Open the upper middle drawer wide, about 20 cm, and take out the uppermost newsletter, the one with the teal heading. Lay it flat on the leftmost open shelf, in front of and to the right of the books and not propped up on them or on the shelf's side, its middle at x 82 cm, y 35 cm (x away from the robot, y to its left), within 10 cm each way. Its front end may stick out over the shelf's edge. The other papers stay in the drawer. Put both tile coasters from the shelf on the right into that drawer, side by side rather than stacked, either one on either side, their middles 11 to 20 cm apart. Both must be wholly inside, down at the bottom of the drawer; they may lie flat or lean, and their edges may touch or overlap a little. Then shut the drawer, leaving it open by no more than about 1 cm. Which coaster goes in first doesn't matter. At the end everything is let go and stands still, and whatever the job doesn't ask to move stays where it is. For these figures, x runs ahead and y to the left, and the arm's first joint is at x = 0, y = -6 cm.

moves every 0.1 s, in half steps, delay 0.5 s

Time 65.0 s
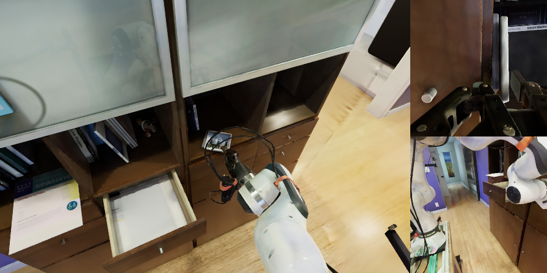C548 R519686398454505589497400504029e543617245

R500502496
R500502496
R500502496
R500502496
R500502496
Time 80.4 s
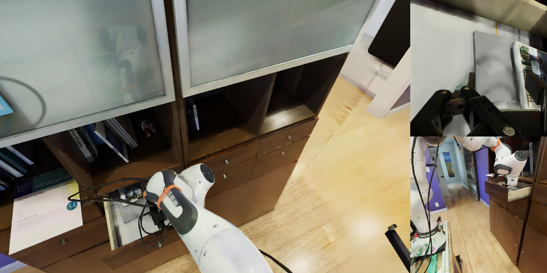C548 R439709342427568500461458582062e529616242

R533488486508504499500
R532486484507504497500
R530486485507504497500
R528486488507502497500
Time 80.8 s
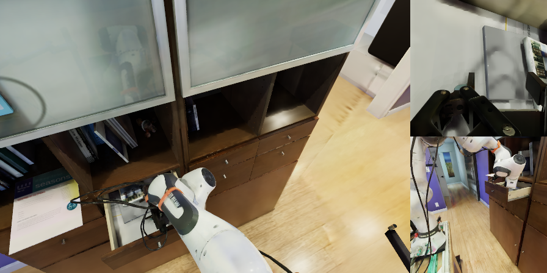C548 R441713341427569500461459582063e529616242

R525486492507502497500
R522486495507502497500
R522486495507504497500
R522486495507504497500
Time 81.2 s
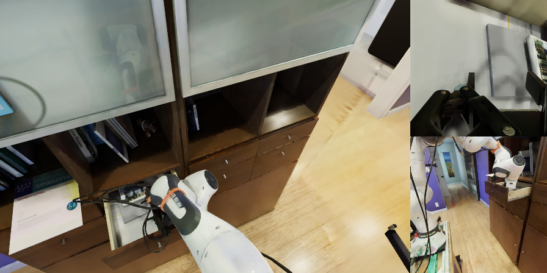C548 R442713340427568500461458582063e529616241

R519486494506502498500
R513488494
R507492497
hold
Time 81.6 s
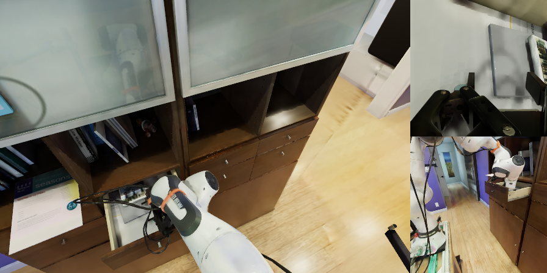C548 R443713339427568501461458582063e529615240

hold
R497504503
R498504505
R496504506
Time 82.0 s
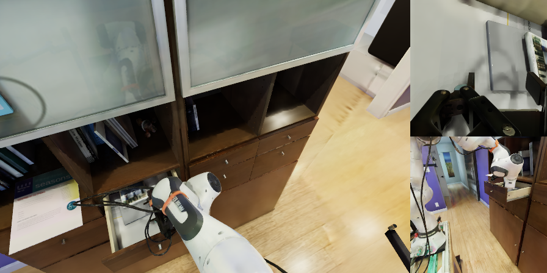C548 R445712338428569503462456581063e530613238

R496504506
R496504506
R496504506
R496502506
R496500506
R496498506
R496498506
R495498504
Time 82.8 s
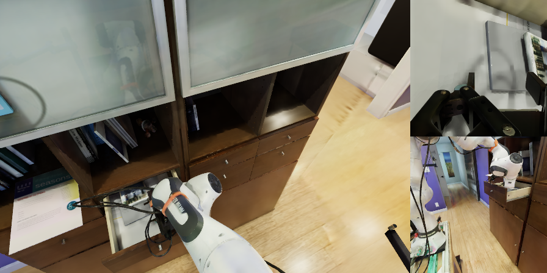C548 R446711338428569503462456581063e530613237

R497498503
hold
hold
hold
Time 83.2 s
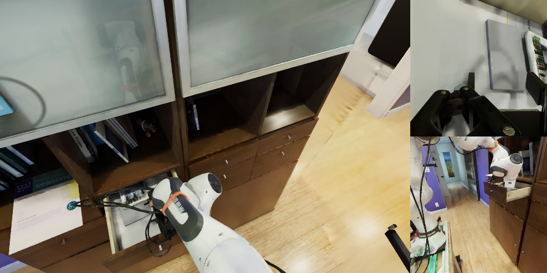C548 R446712338428569503462456581063e530613237

hold
hold
hold
hold
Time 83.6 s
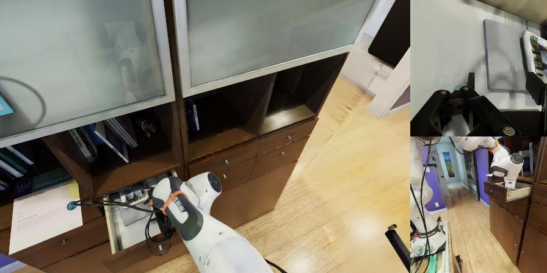C548 R445712339427569503462456581063e530613238

R498478501
R493454505
R487446506507494495493
R484444503513488490493
R479454496521480484483
R478464494526476480488
R476472495532472478478
R477476501536470478488
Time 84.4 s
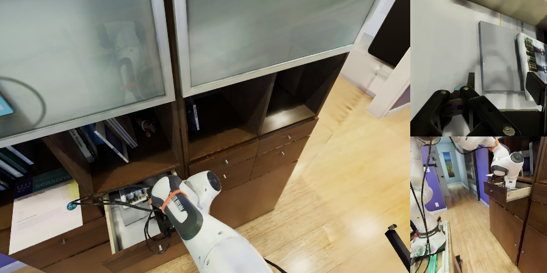C548 R444709340427568504462454580062e530613238

R476478504539470479477
R476480506541468478487
R471486504541468478481
R465492504541468478490
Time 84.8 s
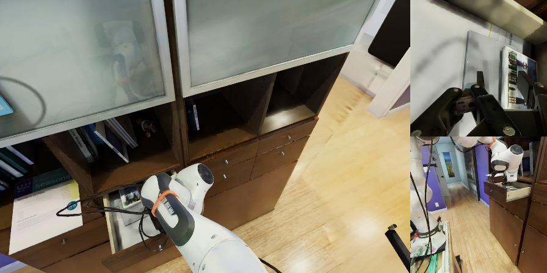C548 R440702341430572505452448570043e529613236

R453502503541468478489
R447510503542468477500
R440518507541468478493
R436522508541468478500
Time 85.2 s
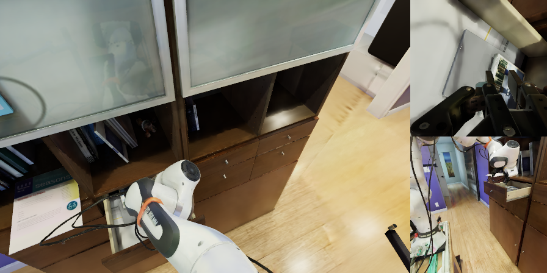C548 R434699342436577509437442551021e526613235

R435522511541466480493
R436522513541466480500
R444524518539472483495
R452526521534478488500
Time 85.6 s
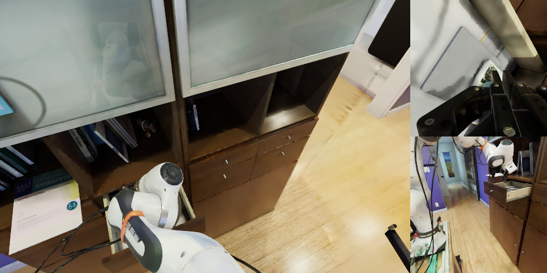C548 R427699341443580515424441528009e524613235

R469530529528488494500
R481530532523496499500
R493524529518498501500
R498522525515500500500
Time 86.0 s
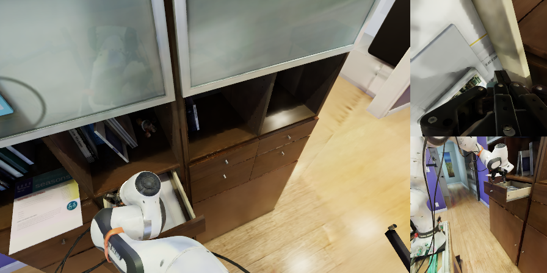C548 R417702341448582522416446503002e519616238

R500518520513500501500
R499516513512500502500
R501512508509500500500
R502512504509500500500
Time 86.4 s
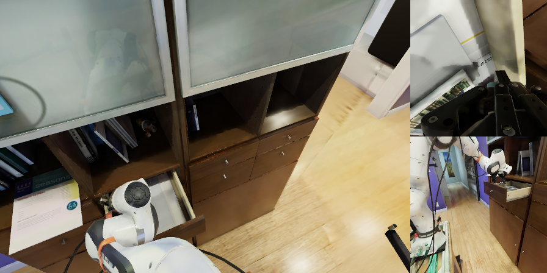C548 R412707344448580530415447492000e516619241

R502512504509500500500
R501514502509500500500
R502514499507500501500
R503510497506498499500
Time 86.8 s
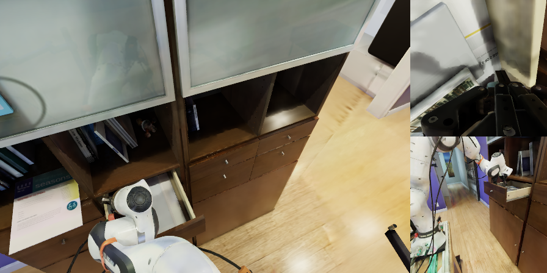C548 R411710347447577534416447491000e514621243

R504504494
R505500491
R505496491
R505496491
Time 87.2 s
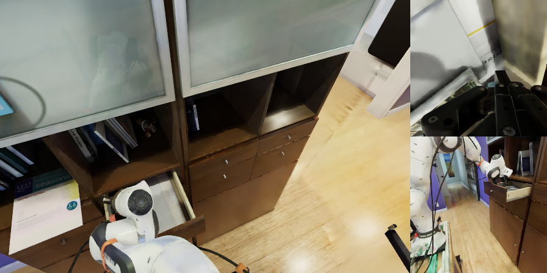C548 R411712349446576537417446490000e513622244

R505498491
R508498492
R509498496
R509496496
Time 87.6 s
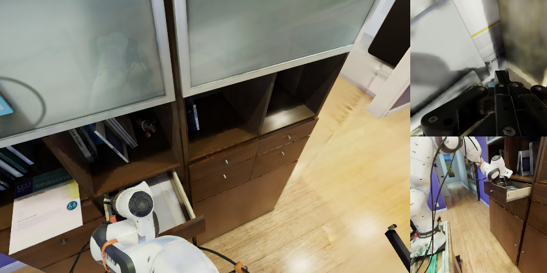C548 R410713349446575538417446489000e513623245

R506494498
R503496497
hold
hold
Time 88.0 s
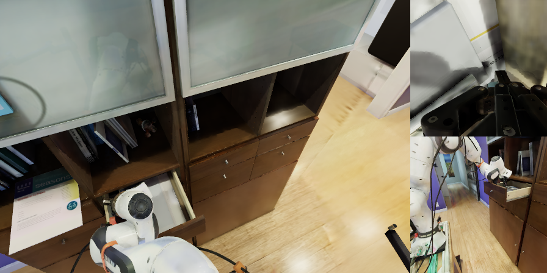C548 R410713348446575538417446488000e513623245

hold
hold
hold
hold
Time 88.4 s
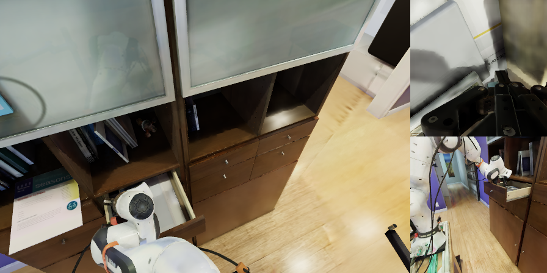C548 R411712348446575539417446487000e514622245

R510500509
R522500515
R533502521
R538502523
R544504522
R551506522
R555508522
R559510520
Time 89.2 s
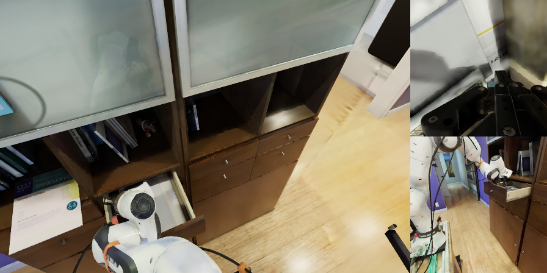C548 R413712349446575539417446488000e515622245

R557512517
R557512515
R554512514
R551510513
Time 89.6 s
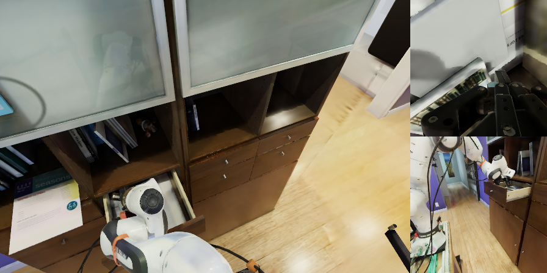C548 R419712353446574540416446488000e518622246

R535508505
R529510503
R524508500
R517506499
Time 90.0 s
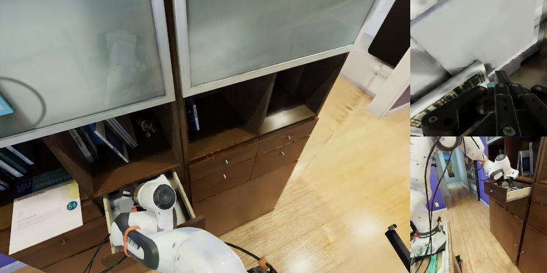C548 R427712358447574541416447488000e522621248

R518506501
R518508501
R518508501
R513508501
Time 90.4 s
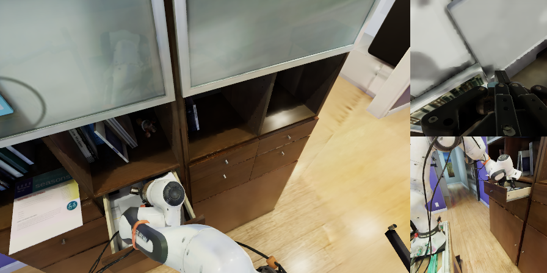C548 R434713360447575540416447488000e525621248

R515510500
R515510500
R518510501
R515510500
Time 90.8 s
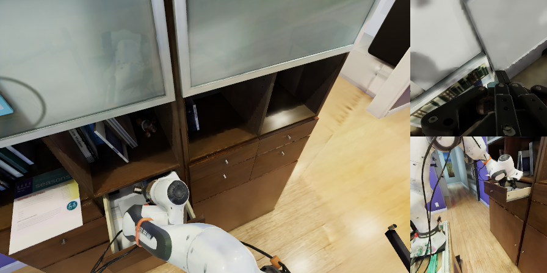C548 R436713361447575540416447488000e527621249

R510510498494498502500
R505510496494498502500
R502510495
R499510494
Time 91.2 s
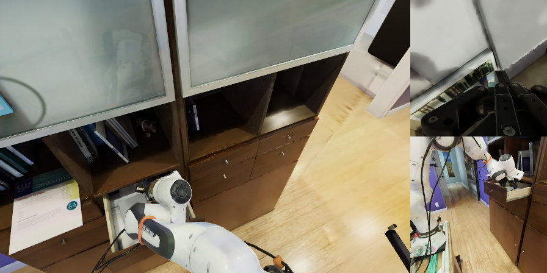C548 R438713362447574541416447488000e528621249

R499510494
R499510494
R500510496
R498510496
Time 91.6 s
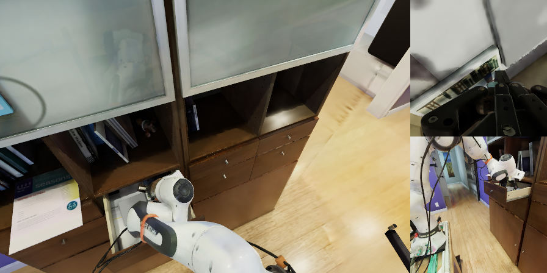C548 R440713363447574541416447488000e528621249

R499510498
R499510498
R499488492
R500464485495498498500
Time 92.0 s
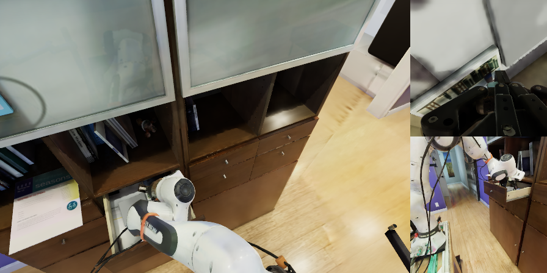C548 R440713363446574540417446488000e528621249

R504438474486496493500
R509412470480494489500
R532392462482504493500
R552386458483514496500
R576392445488526503500
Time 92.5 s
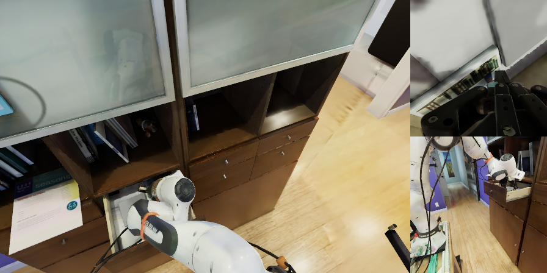C548 R440713362446575539417446488000e529620248

R595402433491534508500
R597420427492538512500
R593432423494538511500
R578444429495534509500
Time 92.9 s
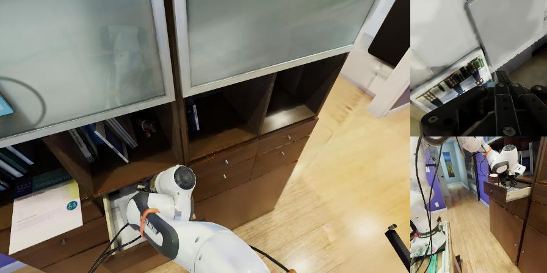C548 R442704356447580529416447490000e529615241

R567454423494536511500
R558462418493542514500
R546470430493536514500
R545470428495540513500
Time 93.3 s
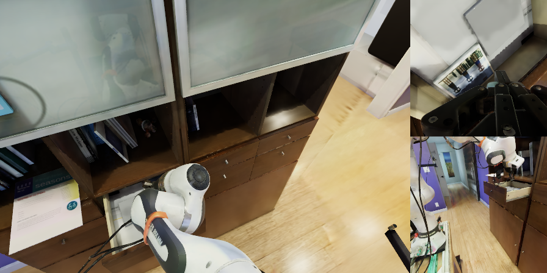C548 R453690349447579531418443504000e531608225

R544466426496542517500
R537468438497538514500
R539468433499538513500
R541470428500540515500
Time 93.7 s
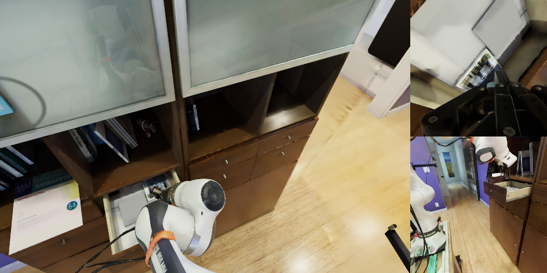C548 R461686338447577536423439518000e532604208

R538472436500536515500
R542476430501534513500
R544478424501532513500
R542480425501532513500
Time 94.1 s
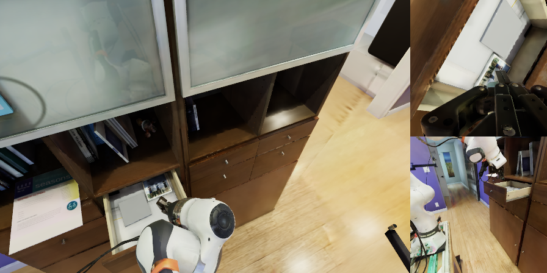C548 R467684328448575541431435533000e531604193

R543492423501530513500
R542500421501528513500
R529498442502522510500
R518514466506516508500
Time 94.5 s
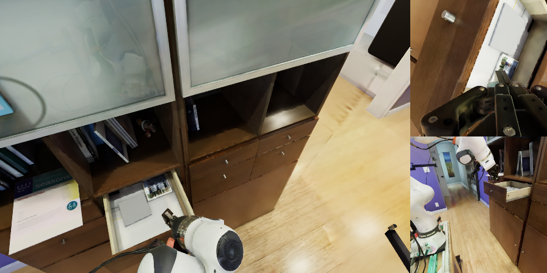C548 R472683317451574546440433544000e532607179

R507524486505512507500
R500534500504510505500
R497522508505506502500
R493518514505504502500
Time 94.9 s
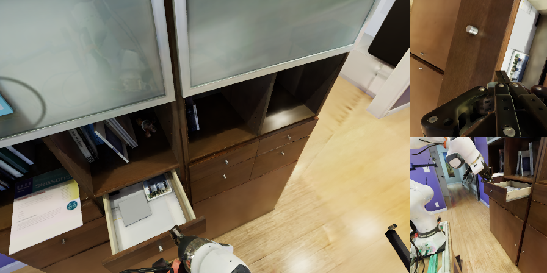C548 R478686306453573549449432552000e534612165

R490514517505502502500
R490514517505502502500
R490512517505502502500e502482536
R490510517504502500500e500484535
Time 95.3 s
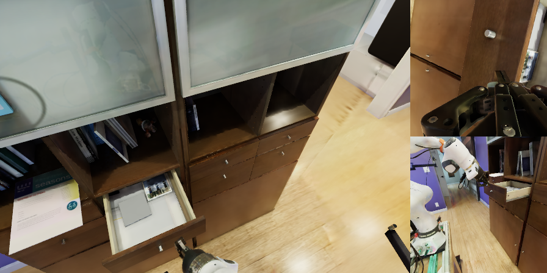C548 R481691301454572552453431555000e536614160

R490506517506502499500
R490504517506504499500
R490504517506504499500
R489502516
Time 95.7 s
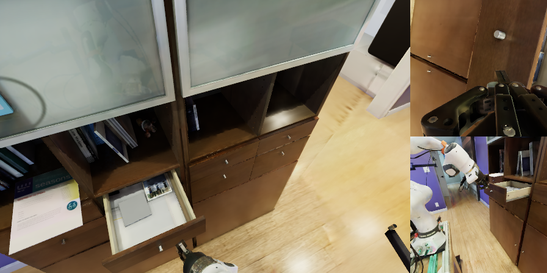C548 R481696300453572552454430555000e537612163

R489496516
R489490516
R489486516
R489484516
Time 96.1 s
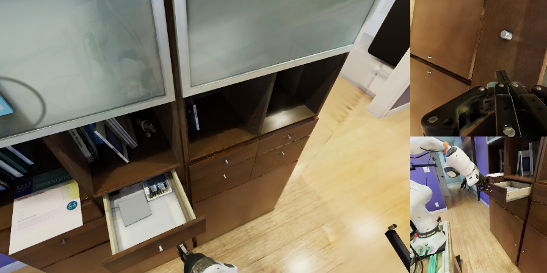C548 R481699301453571552454430554000e537611166

R489484516
R488486514
R490490511
R493492509
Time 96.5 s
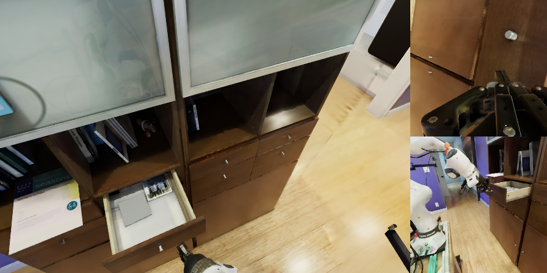C548 R481701301454572552454430555000e537610168

R497496508
R500498504
hold
hold
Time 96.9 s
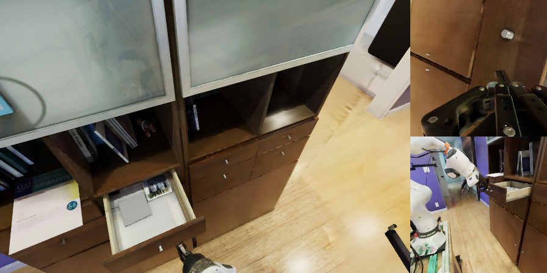C548 R480700302454571554454429553000e538610168

hold
hold
hold
hold
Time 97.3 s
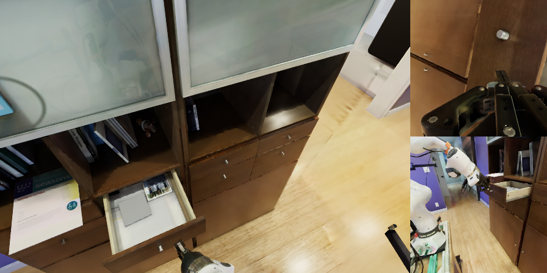C548 R479699303454570554454429553000e537609170

hold
R491498515
R483498531
R478498549
R474500561
R473504573
R470506581
R464508592
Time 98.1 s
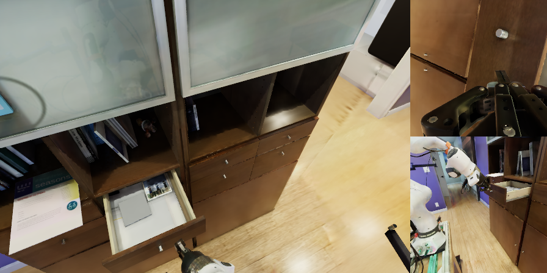C548 R479699303454570555455429553000e537609171

R460510600
R465510589
R461510591
R457510593
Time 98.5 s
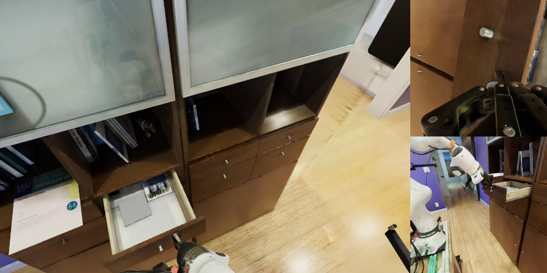C548 R475697310454570555455428553000e535606179

R460506585
R457506588
R455506592
R455504583
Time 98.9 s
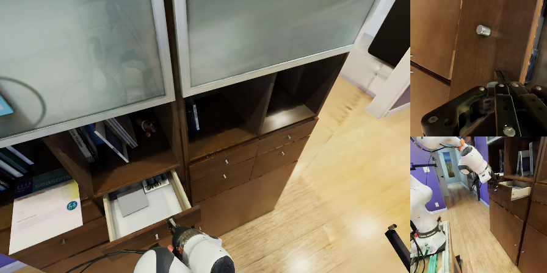C548 R471698321453570555456428554000e533604193

R452504586
R451504589
R459504572
R460504569
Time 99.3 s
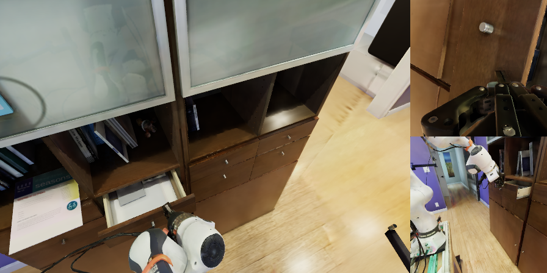C548 R466698333454570554454429553000e530604206

R462502564
R471500549
R473500544
R473500538
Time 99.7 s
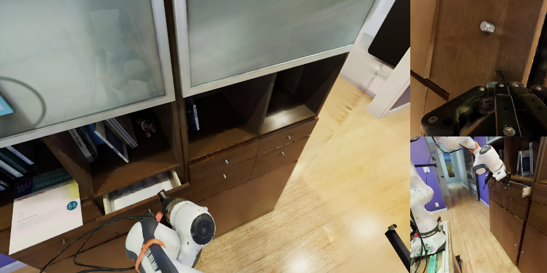C548 R461698344455571554453429553000e529606218

R474500526
R474500525
R475498522
R476498521
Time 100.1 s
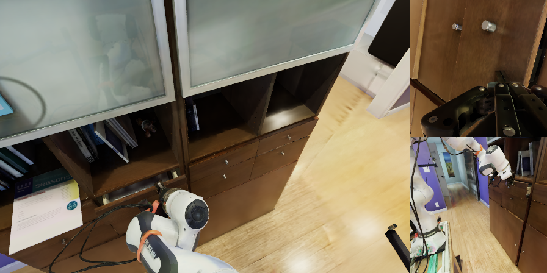C548 R457699353454571554454429553000e529609227

R477498518
R479500518
R481500512
R480500513
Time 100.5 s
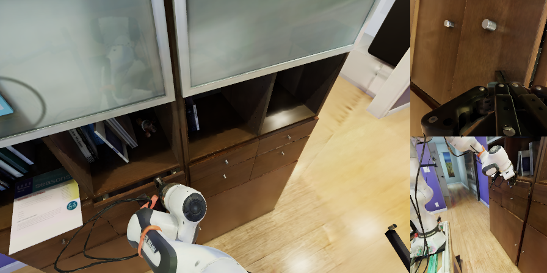C548 R455699357454570555454429553000e529610231

R480500515
R481500512
R483500507
R486500502
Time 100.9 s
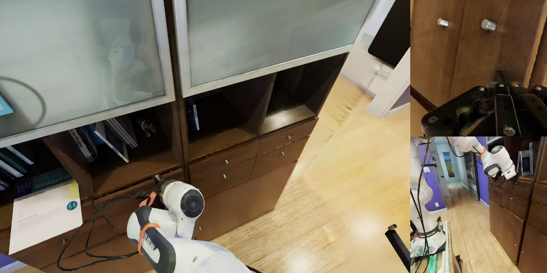C548 R454699360454570555454429553000e528611233

R486498502
R486498502
R486498502
R486498502
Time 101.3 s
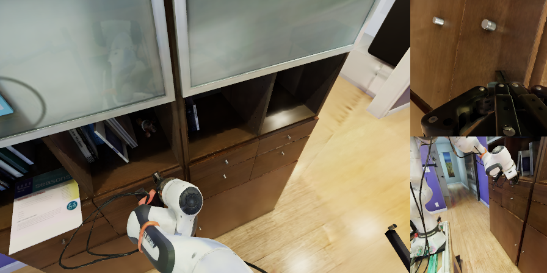C548 R453699362455570555454429553000e528612235

R486498502
R486498502
R499496477498498501514
R511492450498498501506
R521478428498498501540
R527462416500498500535
R534456411499498498537
R528468425498498496527
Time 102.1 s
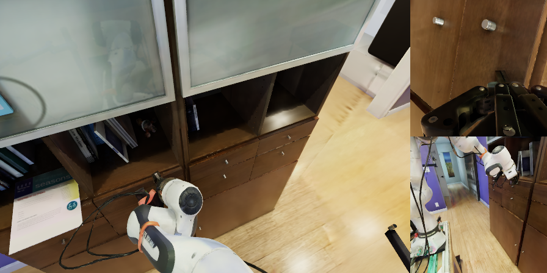C548 R453699362455570555454429553001e528612234

R527476427496496495540
R523484433496496495540
R523488438496496495540
R520490441497496497531
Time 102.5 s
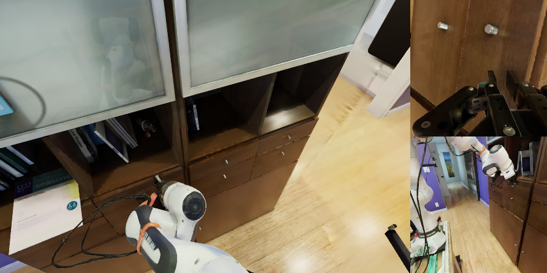C548 R455696357453569555456428553023e529610230

R516492447495496498522
R515494450495496498513
R512494453495496498500
R513494455497496497500
